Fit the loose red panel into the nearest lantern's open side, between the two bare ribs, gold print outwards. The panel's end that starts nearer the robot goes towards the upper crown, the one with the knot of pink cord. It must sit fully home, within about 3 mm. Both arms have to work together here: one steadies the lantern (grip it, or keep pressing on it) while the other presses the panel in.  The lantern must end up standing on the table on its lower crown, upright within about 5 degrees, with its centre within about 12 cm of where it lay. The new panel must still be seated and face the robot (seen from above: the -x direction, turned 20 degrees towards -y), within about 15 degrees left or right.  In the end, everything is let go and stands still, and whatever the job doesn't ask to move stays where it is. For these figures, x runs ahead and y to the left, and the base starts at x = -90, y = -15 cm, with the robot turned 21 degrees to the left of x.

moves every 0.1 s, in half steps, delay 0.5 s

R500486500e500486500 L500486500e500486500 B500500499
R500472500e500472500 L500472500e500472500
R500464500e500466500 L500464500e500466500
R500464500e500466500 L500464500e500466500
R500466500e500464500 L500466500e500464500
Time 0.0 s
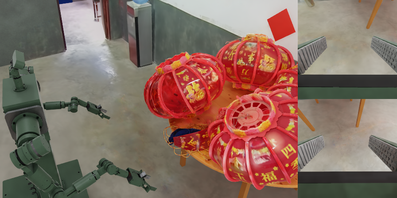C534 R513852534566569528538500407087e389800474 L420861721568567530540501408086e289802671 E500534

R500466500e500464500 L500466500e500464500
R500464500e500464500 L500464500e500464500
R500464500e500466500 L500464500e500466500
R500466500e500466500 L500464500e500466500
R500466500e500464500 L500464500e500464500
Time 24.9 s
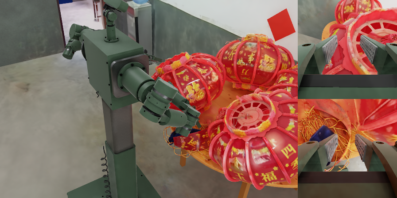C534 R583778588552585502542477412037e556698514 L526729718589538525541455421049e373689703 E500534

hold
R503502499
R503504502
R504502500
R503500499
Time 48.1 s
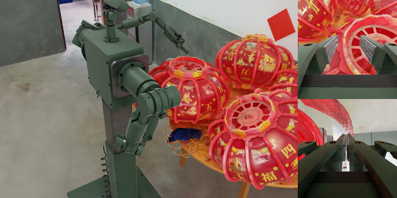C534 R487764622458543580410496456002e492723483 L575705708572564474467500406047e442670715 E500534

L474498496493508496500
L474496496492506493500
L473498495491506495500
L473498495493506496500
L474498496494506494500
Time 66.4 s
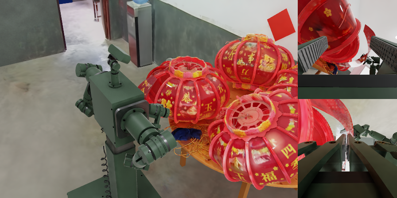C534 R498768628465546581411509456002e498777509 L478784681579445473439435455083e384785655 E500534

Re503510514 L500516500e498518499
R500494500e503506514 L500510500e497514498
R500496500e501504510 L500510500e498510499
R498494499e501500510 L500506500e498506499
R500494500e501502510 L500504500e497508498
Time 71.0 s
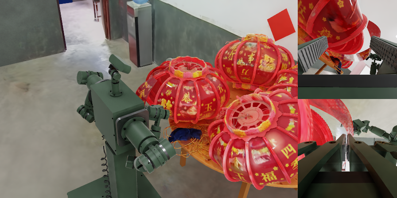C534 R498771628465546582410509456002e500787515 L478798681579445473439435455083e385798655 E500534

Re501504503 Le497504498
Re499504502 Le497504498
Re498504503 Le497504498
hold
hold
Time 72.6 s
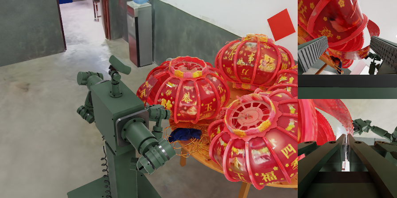C534 R501771629466545582411513457002e508789515 L478799681579445473439435455083e385799655 E500534

R510500503
R507500504501500498499e537502492
R507500504e547504488
R506504501
R503502502501500498499
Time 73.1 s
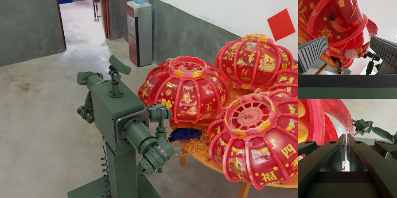C534 R503771631467545583411515457002e519790514 L478799681579445473439435455083e385799655 E500534

R505502503
R506502501e530500493
R504500500e536500491
R506502501
R503502502
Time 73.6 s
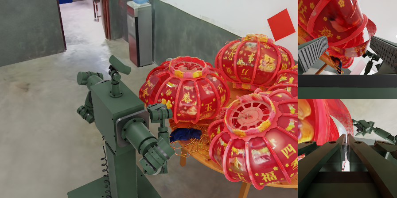C534 R505770632468545583411516457002e526790513 L478799681579445473439435455083e385799655 E500534

R503502502
R505502503501500498499e520500494
R505502503e523500493
R506502501
R504502500
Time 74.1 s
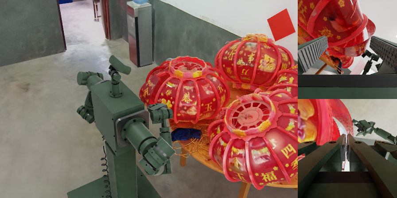C534 R506770632468545583411517457002e530789512 L478799681579445473439435455083e385799655 E500534

R503502502
hold
hold
Re511500497
Re511500497
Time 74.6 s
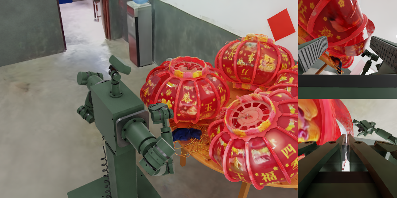C534 R507771633468545583412517457002e533789511 L478799681579445473439435455083e385799655 E500534

hold
hold
hold
hold
L505502491496498495500e508506491
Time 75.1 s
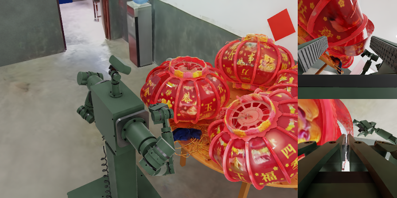C534 R507771633468545583412517457002e534789511 L478799681579445473439435455083e386800654 E500534

L522504471488492486500e530516466
L546502446475484476500e558524439
L565492423464480467500e582524419
L579480408461478465500e599516410
L587468403461478467500e604504409
L579460408463480473500e598494419
L563458426470486480500e576488436
L540470454482494487500e549490462
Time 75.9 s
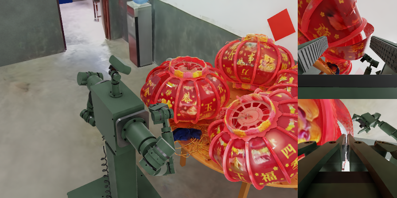C534 R507771633468545583412517457002e534789511 L490798667567426497431440460083e399802641 E500534

L517488484493498496500e520496486
hold
hold
hold
hold
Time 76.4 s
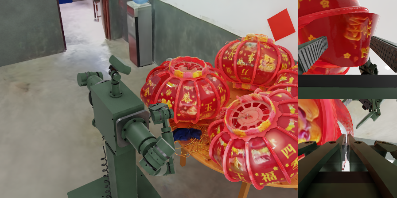C534 R507771633468545583411517457002e534789511 L506789648550417525425444465083e417802625 E500534

R503500499 L506502501
L514502504
R502502501 L514502504
L508502502e523494493
L508500502e523492488
L511500504
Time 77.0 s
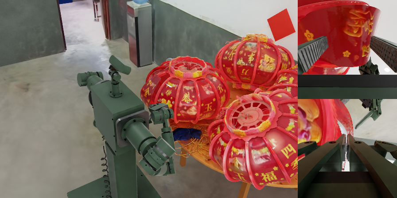C534 R507771633468545583411517457002e534789511 L507789648550417526425444465083e420801624 E500534

L511502504
Re512500496 L510502503
Re514500497 L508500502
L508500502
L507502504e518496501
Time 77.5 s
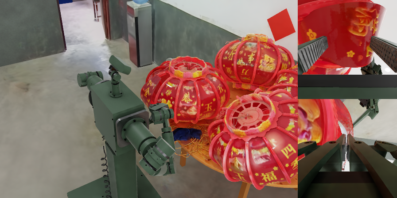C534 R508771633468545583411517457002e535789511 L510789649550417526425444465083e425801624 E500534

L505500503e517496499
L505500503
L506502501
L504500500
L503500502
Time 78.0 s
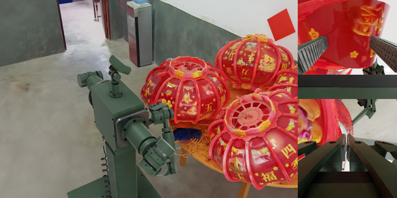C534 R508771633468545584412518457002e536788511 L512789650550417526425444465083e427801625 E500534

L503500502
L505500503
L505502503
L503500502
L503500502
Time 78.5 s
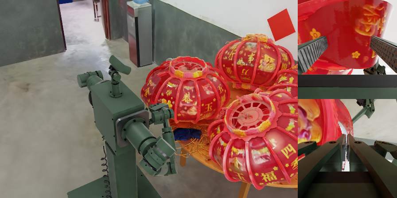C534 R508771633468545584412518457002e536788511 L513789650550417526425444465084e429800626 E500534

L505500503
L505500503
L505500503
L505500503
hold
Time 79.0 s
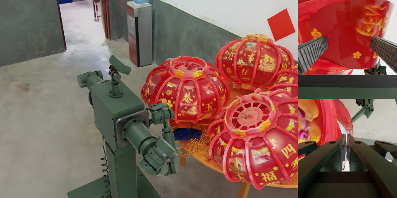C534 R508771633468545584411518457002e536788511 L514789651550417526425444465084e430800627 E500534

hold
hold
hold
hold
L499502502499500502500
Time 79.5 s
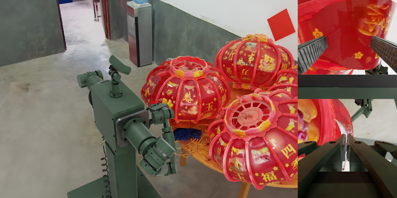C534 R508771633468545584412518457002e536788511 L515789651550417526425444465085e430800627 E500534

L499502502498500503500
hold
hold
Le492500486
Le491500483
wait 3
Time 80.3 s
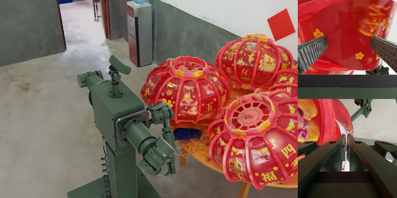C534 R508771633468545584411517457002e536788511 L515789651551418526426442466085e429800625 E500534

hold
hold
R500500500501500498514
R500500500501500498508
R502502501500500500506
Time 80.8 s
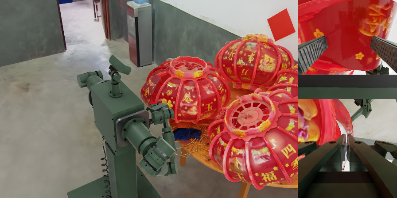C534 R508770633468545584412518457002e536788511 L515789651551418526426442466085e429800625 E500534

hold
hold
hold
hold
hold
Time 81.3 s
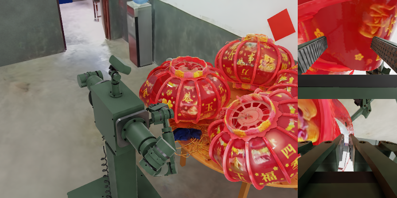C534 R508771633468545583411517457009e536788511 L515789651551418526426442466085e429800624 E500534

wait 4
L500500500500500504500
hold
L498502499498500503500
hold
L500500500497500505500
L502498501499500506500
hold
hold
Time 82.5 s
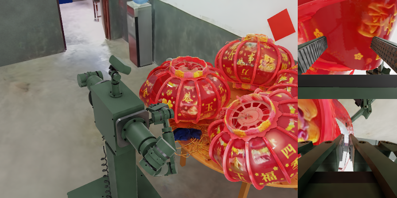C534 R508771633468545584412518457009e536788511 L515789651553420527427440466085e426799621 E500534

hold
hold
hold
hold
hold
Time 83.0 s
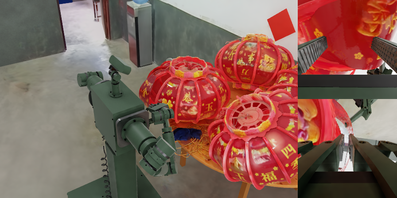C534 R508771633468545584412518457009e536788511 L515789651555421527428439467085e424799618 E500534

hold
R500500500500500500491
R500500500500500500491
hold
hold
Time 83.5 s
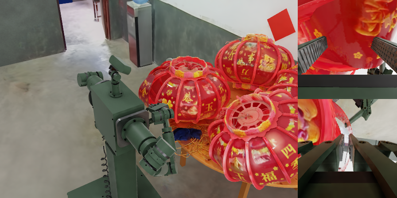C534 R508771633468545584412518457009e536788511 L515789652555421528429438467085e424799617 E500534

hold
hold
hold
hold
hold
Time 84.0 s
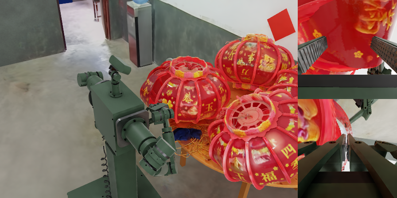C534 R508771633468545584412518457002e536789510 L515789652556422528429438467085e423799617 E500534

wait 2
R496502495502498501498 L493506496499500502500
R492504490505498503498 L485510493
R491508488506500506499 L485510491500500504500
R490512485504498505499 L486508492501498505500
R488514486504498505499 L486512492
R489516487504498505499 L486514492501500503500
R494512491 L492508498e481504500
R494512494 L492510498e485506505
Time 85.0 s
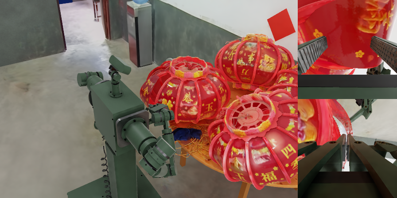C534 R506771631466541585411516457001e535791507 L513790650557423528430437467085e422799616 E500534

R492514493502500501499 L491514495499500502500
R492516493 L493514496
R496512495 L495510497
R497510498 L496508500
R495512497 L496512500
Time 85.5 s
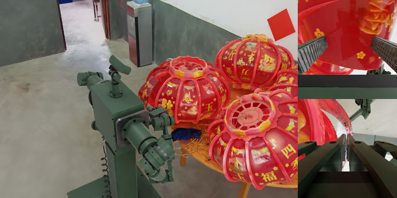C534 R503774628464538585411515456001e531795501 L510793648559424528432435466085e418799615 E500534

R495512497502500501499 L496512500
R497512498 L496510500
R497512498 L497510498497500501500
R497510498 L498510499
R497508498 L498510499
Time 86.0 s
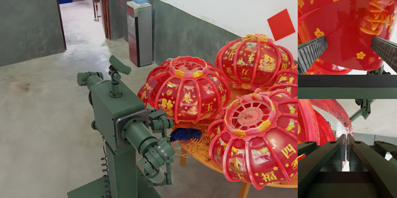C534 R502777627464537586411514456001e529797498 L508796648559424528432435467085e418800617 E500534

R498508499 L499508502
R500508500 L499506502
R500508500 L500506500
R498508499 L500506500
R498506499 L500506500
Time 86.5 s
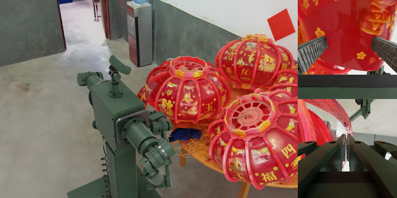C534 R501780627463536586411514456001e528798496 L507798647559425529432434467085e419800619 E500534

R498506499 L498506499
R498506499 L499506502
R500506500 L499506502498500499500
R500506500 L500504500
R498506499 L500504500
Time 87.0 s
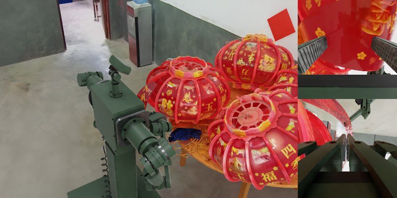C534 R501781626464536586411514456001e527798495 L507800647559425529432434467085e421801621 E500534

R498506499 L500506500
R500506500 L500506500
R500506500 L500506500
R498506499 L500506500
R498504499 Le508500502
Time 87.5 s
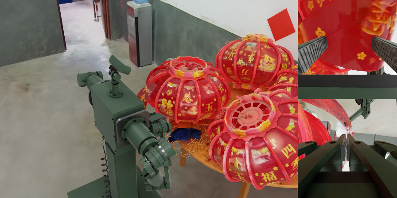C534 R500782626464536586411514456001e527799494 L507801647559425530432434468085e423801625 E500534

Le503498495
hold
hold
hold
hold
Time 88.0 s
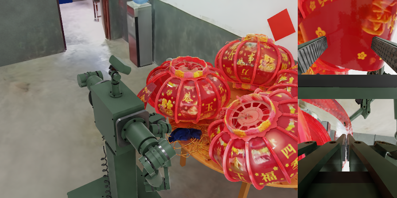C534 R500783626464536586411514456001e526799493 L507802647559425530432434468085e425801627 E500534

hold
R500488500e501488498 L499488502e498486496
R500474500e501474498 L500474500e498472496
R500466500e501464498 L500464500e498464499
R500464500e501464498 L500464500e499464502
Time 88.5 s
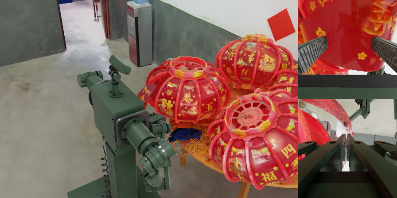C534 R500783626464536586411514456001e526798493 L507802647559425530432434468085e426800627 E500534

R500464500e500464500 L500466500e500464500
R500466500e498464499 L500466500e500464500
R500464500e498464499 L500464500e500464500
R500472500e500472500 L500472500e498472499
R500486500e501486498 L500486500e498486499
Re499494497 Le509492512
